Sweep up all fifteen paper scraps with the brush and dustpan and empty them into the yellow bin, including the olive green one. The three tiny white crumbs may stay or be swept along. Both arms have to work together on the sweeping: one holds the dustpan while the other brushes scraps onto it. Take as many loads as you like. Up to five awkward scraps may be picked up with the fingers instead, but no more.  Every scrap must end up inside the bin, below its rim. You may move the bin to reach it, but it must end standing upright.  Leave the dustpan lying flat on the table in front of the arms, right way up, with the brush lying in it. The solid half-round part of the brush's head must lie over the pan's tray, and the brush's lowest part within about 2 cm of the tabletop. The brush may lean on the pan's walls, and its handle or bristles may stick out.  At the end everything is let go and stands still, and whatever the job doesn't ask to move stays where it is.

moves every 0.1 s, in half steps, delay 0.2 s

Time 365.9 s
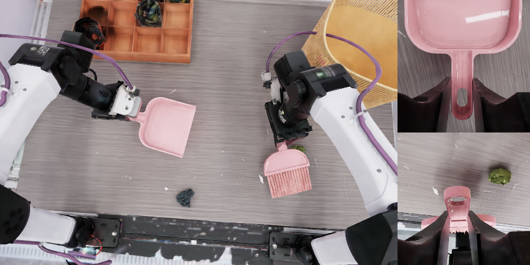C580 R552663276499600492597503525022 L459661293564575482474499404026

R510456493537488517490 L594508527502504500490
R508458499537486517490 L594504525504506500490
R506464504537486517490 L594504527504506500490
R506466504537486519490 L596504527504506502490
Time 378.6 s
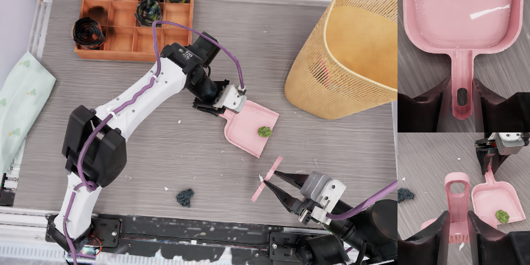C580 R531635252421530553555495584022 L513680301567565464455497411025

R468512500503526510490 L437430464484498441490
R470510504505526510490 L439422458488500439490
R471508508505528510490 L441414460491500436490
R483506515507528510490 L460418471496500446490
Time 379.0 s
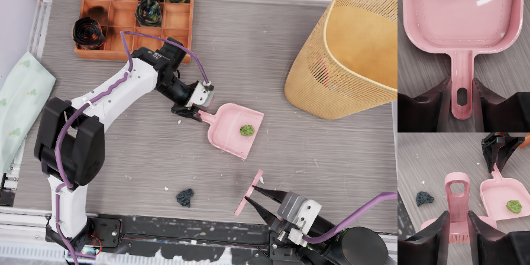C580 R522636245419528551552496585022 L500680296578548460459491409025

R483504517507528512490 L451428463499498460490
R481506515507526510490 L445436458502496472490
R474510508505522510490 L430440453503496480490
R460508499505520512490 L423436459508496493490
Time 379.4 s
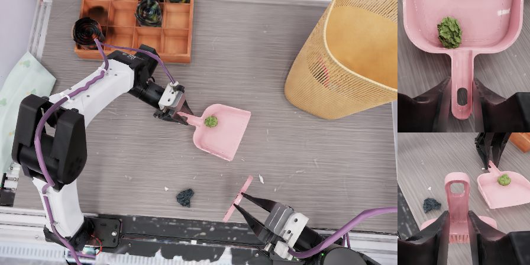C580 R517636243420524555556496583022 L491677292585534460459495409025

R456508495507522514490 L417438466512496505490
R458506497507522514490 L427444463513498513490
R453504493507524516490 L425452459514502523490
R449500494507524520490 L419462460512502531490
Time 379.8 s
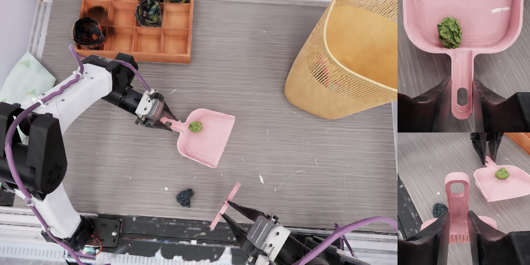C580 R508638237418523553554495584022 L479671288586536464462499408025

R449500490508522522490 L421472460508502531490
R453510491505520520490 L411476456509500535490
R462514497505522520490 L406474455511502537490
R472508500503520520490 L416476454508502533490
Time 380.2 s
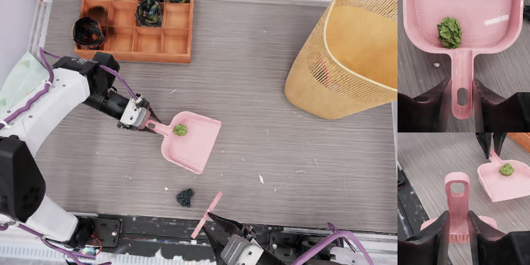C580 R499640232419519556555493583022 L469668285580550468462502407025

R486518505501518520490 L412478452509502535490
R501526514499516520490 L410482448509502537490
R511520517499516520490 L418488450504502534490
R511526515499512518490 L416498448506502534490
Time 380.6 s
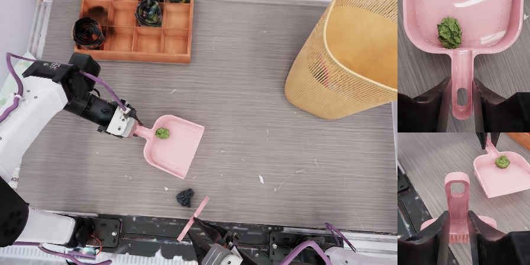C580 R493644230420515559558494581022 L457665282571565473463503407025

R509526513499512516490 L414512446507504536490
R511522511499510514490 L432516451504504528490
R513524511499510508490 L454528467503504520490
R517522511498510506490 L477542482503504510490
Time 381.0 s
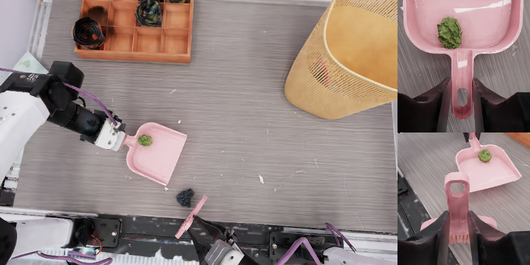C580 R493649230421512560560496580022 L446667276560576477463500407025

R515524509500506504490 L487550487500504506490
R515528507 L491546493
R509518509502498504490 L494534498
R503506512505494508490 L496528498
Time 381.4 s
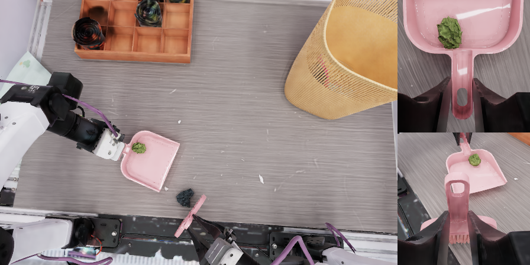C580 R493651230421512560560497580022 L444673274557579476463499407025

R498496522507490512490 L496520494
R496494530509488513490 L495516492
R497494536511486513490 L495510490
R496492534513484515490 L495508490
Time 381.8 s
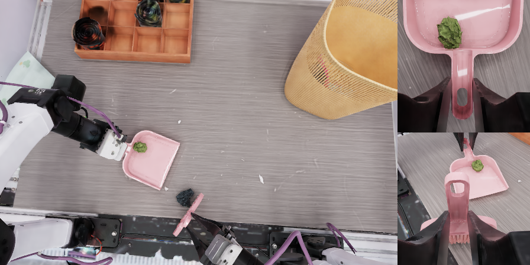C580 R491651233419508557557499582022 L444676275557579478462501407025

R496492534513484515490 L495504488
R496492532513484515490 L495504488
R498494532513484513490 L495502486
R502496528513486511490 L495502486
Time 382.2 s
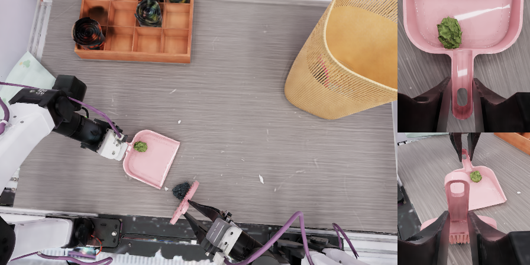C580 R489650240415502553553499585022 L444677276557579478462501407025

R505496516511490509490 L495502486
R509502509508494505490 L497502488
R513506509506498502490 L497500490
R517510513 L499498490
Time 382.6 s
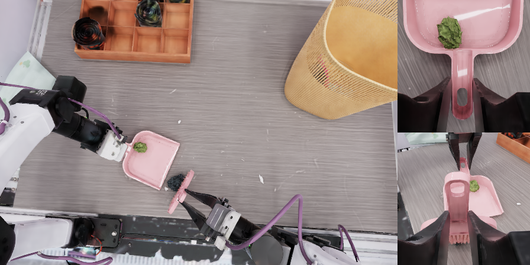C580 R488650244413498549549498587022 L443677275556580478461501408025

R519514517504504500490 L499498492
R519518519504506498490 L500498494
R521522519502508496490 L500498496
R521522517502508494490
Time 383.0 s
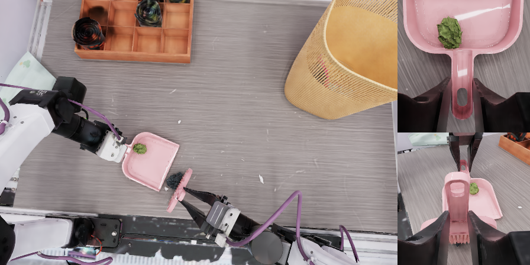C580 R487651245412497547547498588022 L443677274556579476461500408025

R523520512502508494490
R521520511502508494490
R521520511502508494490
R521520511502508494490
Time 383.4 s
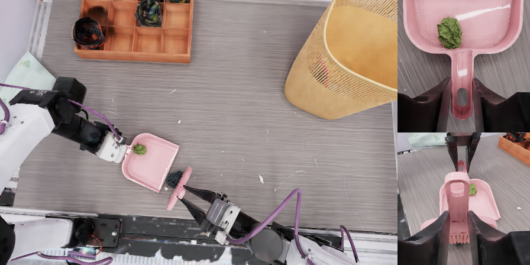C580 R488651246412496548548498588022 L443677274556579476461499408025

R521520509502506494490
R521520509502506494490
R517520507502506494490
R510518505500504494490
R506516504500504494490
R504514504500504494490
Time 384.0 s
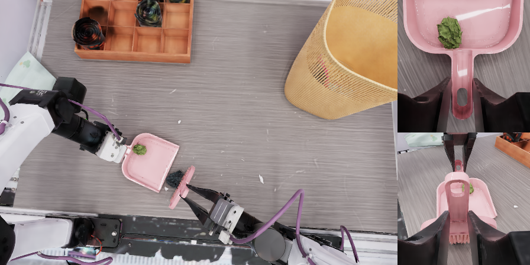C580 R489651246413496549549497587022 L443677274556579476461499408025

R504514504500504494490
R504512502498502494490
R498496498
R498496498
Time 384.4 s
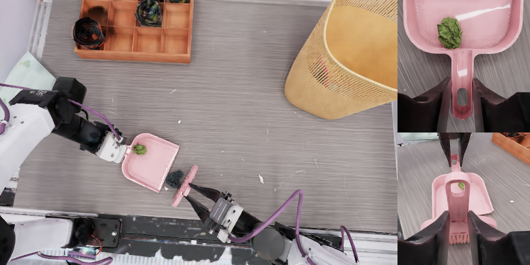C580 R490654247414499551551496586022 L443677274556579476461499408025

R496496498
R496496498
R496496498
R496496498
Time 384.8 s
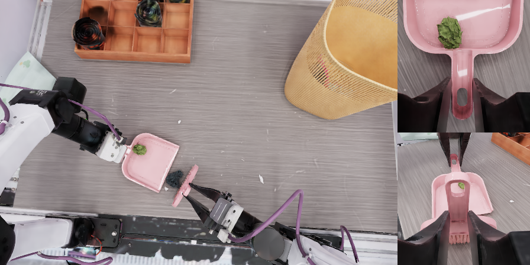C580 R490654247414499551551496586022 L443677274556579476461499408025

R496496498
R496496498
R496496498
R496494498 L498498502
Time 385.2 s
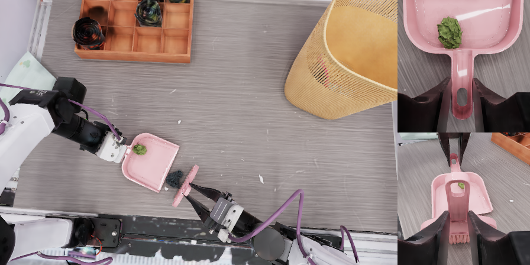C580 R491654247414499551551496586022 L443677274556579476461499408025

R496492498 L494498502
R498490496 L492496505
R502490496 L492496505502500502490
R506490494 L496498502
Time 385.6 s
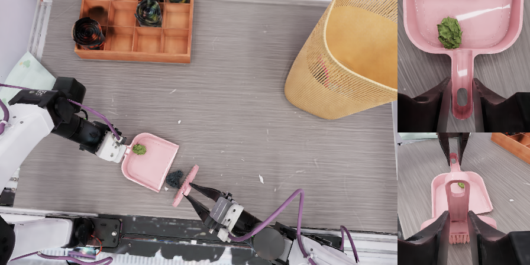C580 R491654247414500551551496586022 L442677274556579476462499407025

R510492493 L498498502502502504490
R509494491 L500500502
R509496491 L500502502
R510496493502500506490
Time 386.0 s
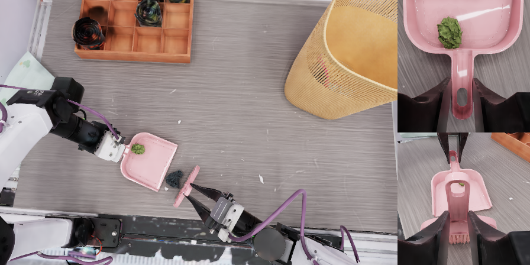C580 R491654247414501551551496586022 L442677274556580477462499407025

R510496493502500506490
R508496493502500506490
R508496493502498506490
R506496494502498506490
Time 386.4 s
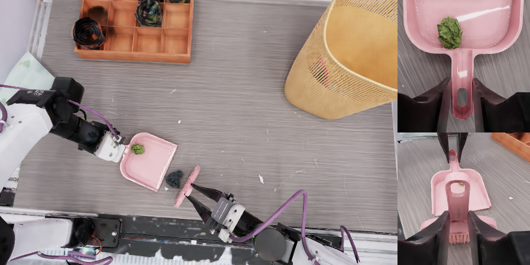C580 R492654247414501551551496586022 L442677274555580476462499407025

R506496494
R506496496
R502496496
R500496498
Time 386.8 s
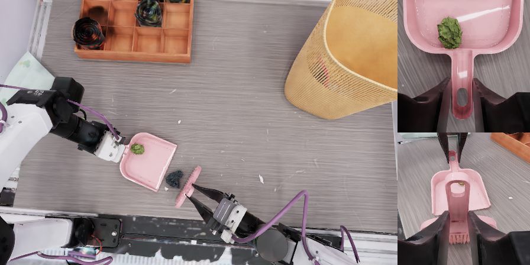C580 R493654247414500551551496586022 L441677274555580477462499407025

R498496498
R498496498
R498496498
R498496498
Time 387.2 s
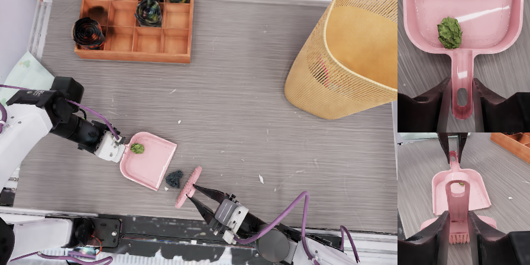C580 R493654247414499551551497586022 L441677275555580477462500408025

R498496498
R498496498
R498496498
R498496500
R500496500
R500496500
R500496500
R500496500
R500496500
R500496500
R500496500
R500496500
R500496500 L500502500
L500504500
L500506500
L500508502
L500508502
L500506504
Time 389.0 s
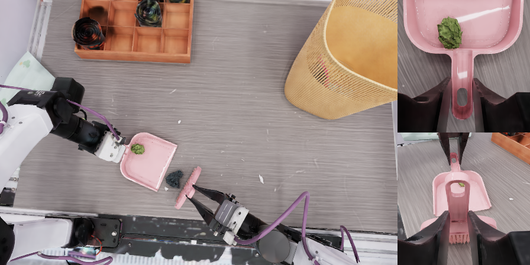C580 R493653246414498550551497586022 L442678274555580477462500408025

L500504502
L500504502
L500504502
L500504502
L500504502
L500504502
L500504502
L500504502
L500504502
L500504502
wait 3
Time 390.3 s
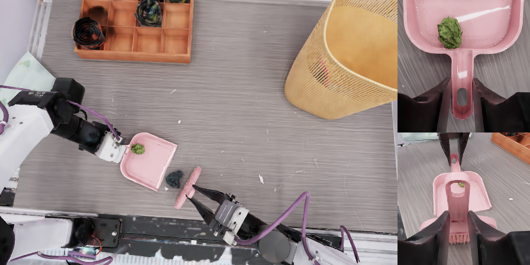C580 R493653246414498550551497586022 L442678275555580477462500408025

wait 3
R494500506
R491500509502498502490
R489500513
R485496515502496504490
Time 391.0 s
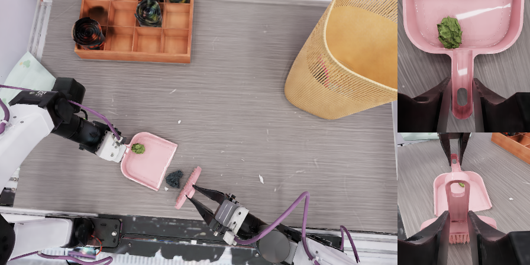C580 R493654246414499550550497586022 L442679275555580477462500407025

R500500500500500500490
R500500500
hold
hold
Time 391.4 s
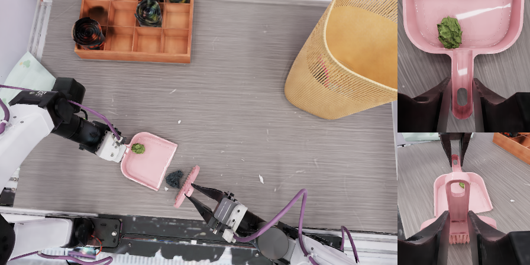C580 R492654247413498549549497587022 L442679275555580477462500407025

R502504504
R500502504
hold
hold
